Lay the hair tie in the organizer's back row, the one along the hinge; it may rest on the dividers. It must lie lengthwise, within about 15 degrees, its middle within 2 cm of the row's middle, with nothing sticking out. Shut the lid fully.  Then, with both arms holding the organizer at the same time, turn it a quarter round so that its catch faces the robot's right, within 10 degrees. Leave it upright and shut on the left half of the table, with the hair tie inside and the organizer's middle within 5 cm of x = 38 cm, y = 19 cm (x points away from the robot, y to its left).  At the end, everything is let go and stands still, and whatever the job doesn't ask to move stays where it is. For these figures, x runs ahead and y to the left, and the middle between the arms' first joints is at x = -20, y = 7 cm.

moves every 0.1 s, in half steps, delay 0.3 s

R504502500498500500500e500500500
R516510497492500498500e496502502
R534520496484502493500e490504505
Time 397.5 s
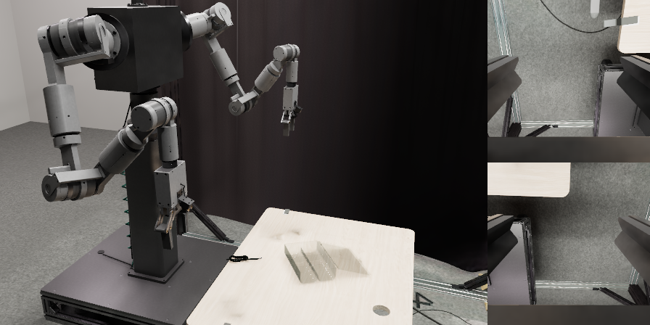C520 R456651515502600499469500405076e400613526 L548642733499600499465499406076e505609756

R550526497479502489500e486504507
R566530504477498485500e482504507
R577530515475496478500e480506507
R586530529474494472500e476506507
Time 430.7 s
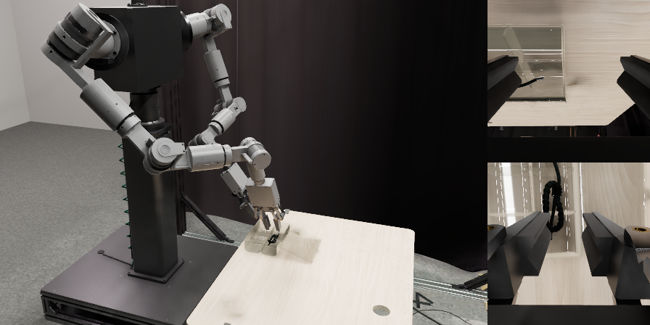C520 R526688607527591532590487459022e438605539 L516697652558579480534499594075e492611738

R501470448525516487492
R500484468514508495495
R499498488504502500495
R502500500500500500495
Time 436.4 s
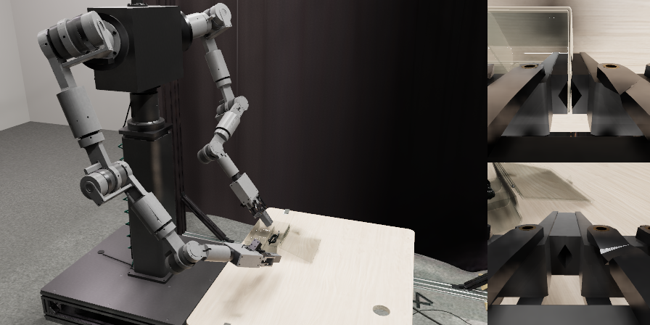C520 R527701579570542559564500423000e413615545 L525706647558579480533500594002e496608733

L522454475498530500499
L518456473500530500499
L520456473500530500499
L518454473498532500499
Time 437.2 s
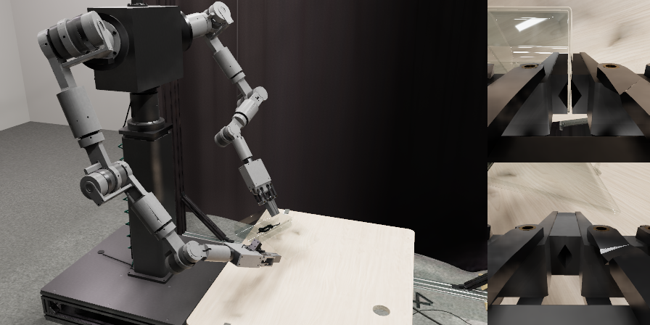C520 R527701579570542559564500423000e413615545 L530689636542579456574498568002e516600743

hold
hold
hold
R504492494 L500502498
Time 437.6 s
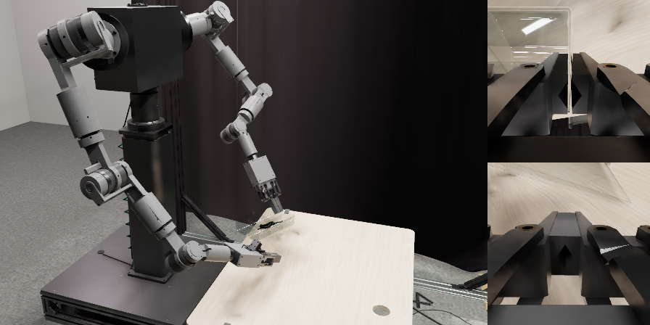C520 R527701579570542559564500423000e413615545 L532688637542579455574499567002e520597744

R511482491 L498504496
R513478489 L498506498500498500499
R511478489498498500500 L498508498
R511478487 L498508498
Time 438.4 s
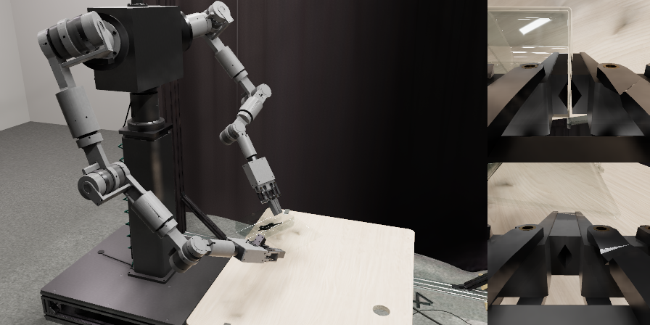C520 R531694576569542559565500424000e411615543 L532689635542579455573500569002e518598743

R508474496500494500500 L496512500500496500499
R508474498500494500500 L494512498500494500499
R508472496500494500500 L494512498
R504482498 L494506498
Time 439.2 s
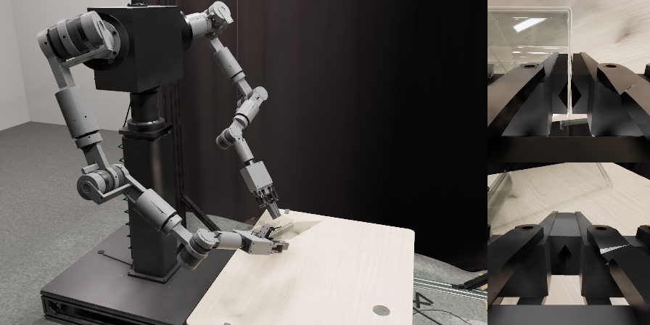C520 R533686575564542564570501429000e414614538 L530693635546579459567499574002e513601739

R501478518496484500500 L482522499502486500499
R499480520496486500500 L482520499500484500499
R499486512498492502500 L488512497500490500499
R493492514500492502500 L486512497500490500499
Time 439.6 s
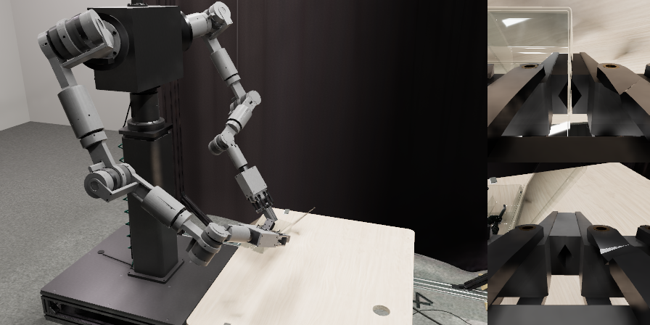C520 R534681579556544570578500438000e418612535 L526698635550579465558500582002e506604734

R485494519498488500500 L488514499500486500499
R483492521498488500500 L484514499500486500499
R481492521498488502500 L484516499500488500499
R481494521498488502500 L486512499500490500499
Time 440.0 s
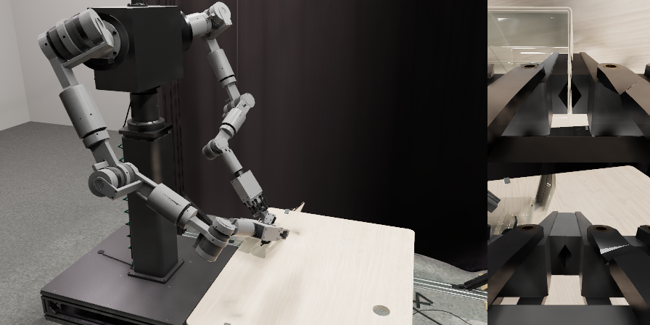C520 R532679583550545574583500444000e420611534 L524701635554579470550499587002e499605729

R479496519498490502500 L488510499500490500499
R479496517498490502500 L490510499500490500499
R479496519498490500500 L488508497500490500499e488492473
R479496517498492500500 L490508499500492500499e492492473
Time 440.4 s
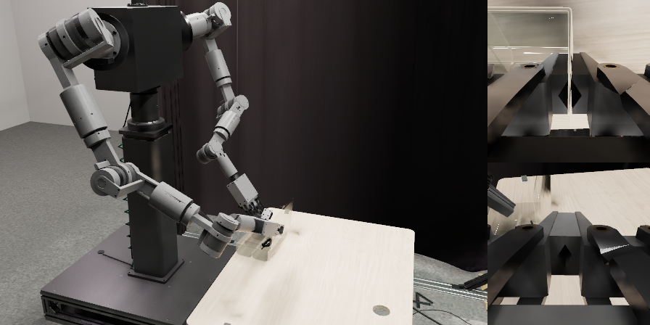C520 R528677587543547577587500451000e421611534 L521703635556579474542499591002e493606724

R477498513498494502500 L494504498500494500499
R475502511 L496502498
R473502512500496500500 L496502498500496500499
R471504512498496500500 L498504500
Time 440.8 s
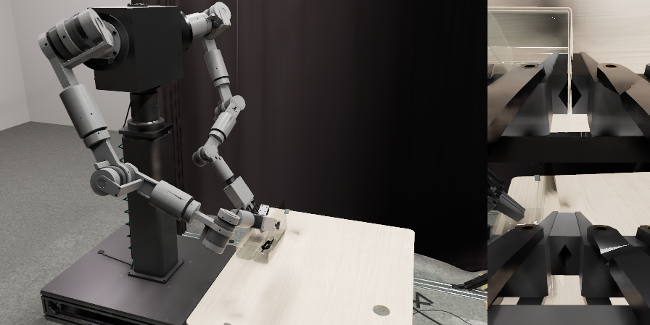C520 R524676590538548579590500456000e420611534 L519705635557579478537499593002e490605720

R473502512498496502500 L496502500500496500499
R481502509 Le507492486
R484508507 L498502500e511492489
R480514507498502500500
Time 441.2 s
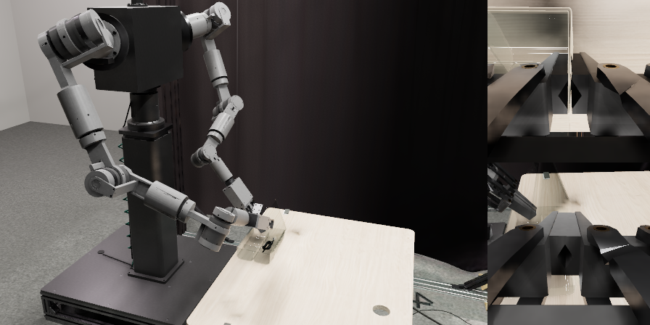C520 R519677592536549579591500459000e416613534 L519706635558579479534499594002e489605718

R475516509496504502500
R475516509
R475516509498502502500
R475516509
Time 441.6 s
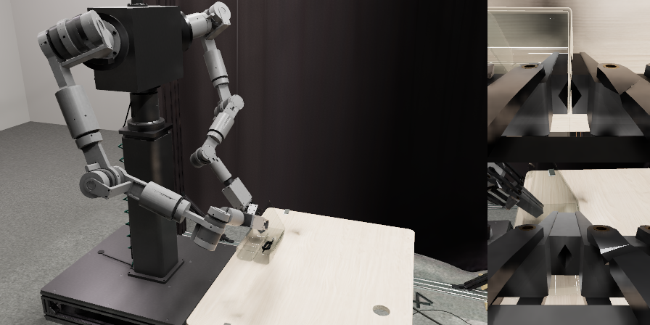C520 R514679594537551578591500458000e411614535 L518706634558579479534499594002e489604717

R480512507498502500500
R490506503 L500502500500500500517e510492493
R498502502 L500500500500500500517e510494493
L504498498500502500515
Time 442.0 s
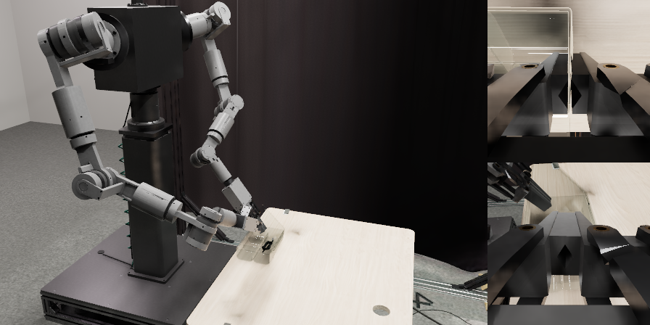C520 R510682595537552577590500456000e406615536 L518706634558579480534500594002e489604717

hold
hold
hold
hold
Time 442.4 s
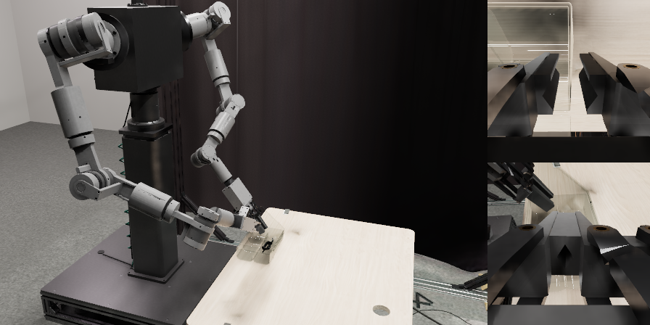C520 R510682595537552577590500456000e405615536 L518706634558579479534500594017e490603716

L494490504500500500507
L488480505500500500507
L488476505500500500506
L488476505
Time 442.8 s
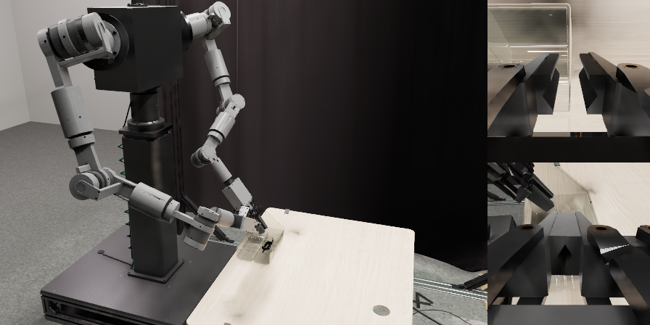C520 R510682595537552577590500456000e405615536 L517704635558579479534500594020e491603717

L488476505
L488476505
L488476505e512492495
R496504502496502502500 L488476503500500500518e512492493
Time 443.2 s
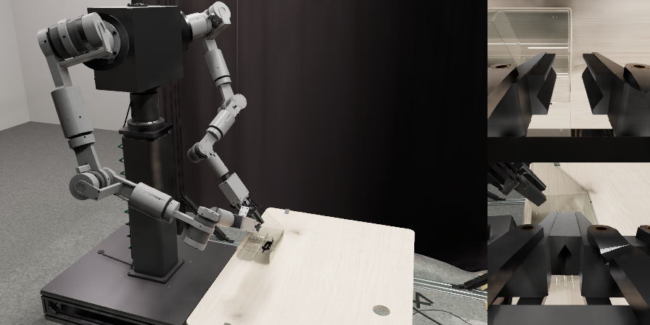C520 R510682595537552577590500456000e405615536 L514700635558579479534500594023e493603718

R492510504494506504500 L490476503502500500518
R490512503494506504500 L488476505500500500512
R490510505494504504500 L488476505
R492510506494504502500 L488478505
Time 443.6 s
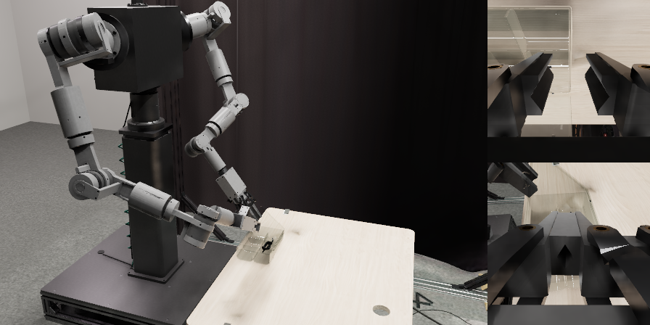C520 R509683596538554575589500454000e403616537 L512695636558579480534500594038e495603718

R492510504494504502500 L488478505
R492510504496504502500 L490480503
R494506504498504502500 L494486504
R494510504496504502500 L498492502500500500535e508492492
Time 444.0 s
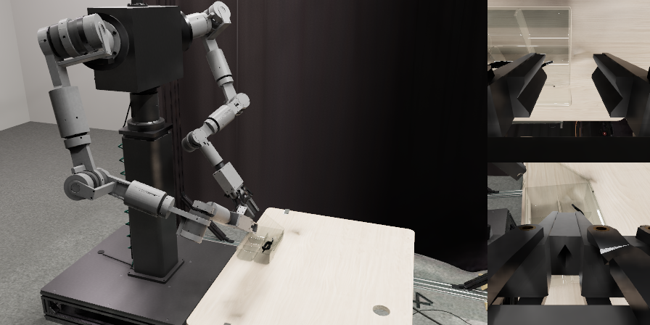C520 R507685597540559571587500451000e400616538 L509690637558579479534500594039e495603718

R494514504 L500496502500500500535e509492490
R494514506496502502500 L502498500500500500526
R496512506496504504500 L500498500500500500508
R496512504
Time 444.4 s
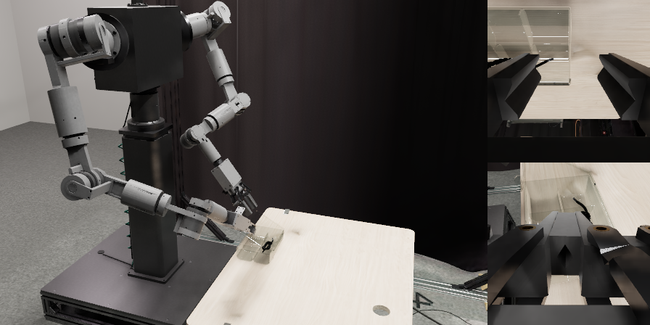C520 R506687597541561568586500449000e397617540 L508688638558579479534500594070e496602718

R496510504498502502500
R496508504
R496510504498502500500 L500498500
R496508502
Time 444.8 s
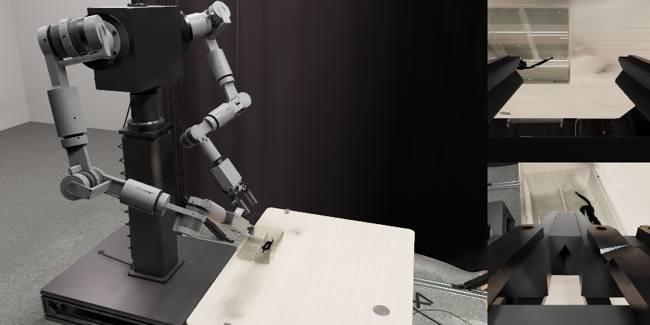C520 R505690598541563566585500447000e396617541 L508687638558579479534500594074e497602718

R496508502498502502500
R498506502 Le507492490
R498506502 L500498500e507492488
R498504502 L502496498
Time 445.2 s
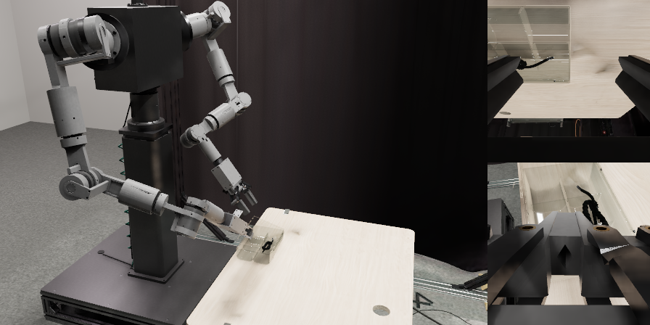C520 R504691599541564565584500446000e395617542 L508687638558579479534500594074e497602718

R498504502498502500500
R498504502
R498504502
R498504500498500502500
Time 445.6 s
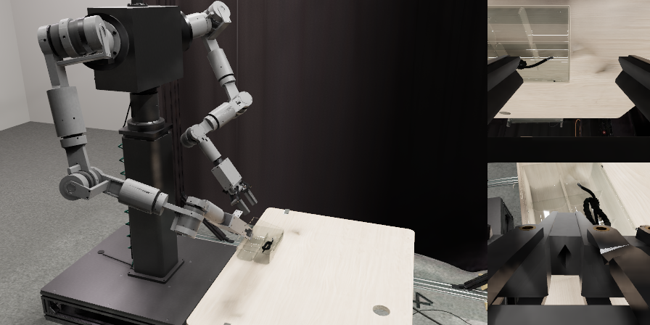C520 R504692599542565564584500445000e394617542 L508687638558579479534500594074e498601717

R498506500
R500504502
R500502502 L500498500
R498504502500502500500
